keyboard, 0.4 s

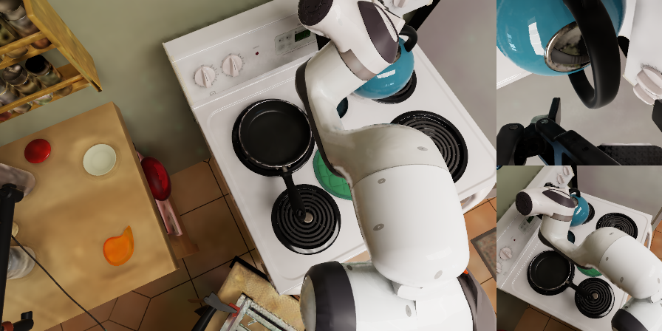R 336 576 491, 68 62 38, -19 -36 91, 87. Camera 791, 0 97 26, 100 0 0

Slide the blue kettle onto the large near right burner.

> a1 x1
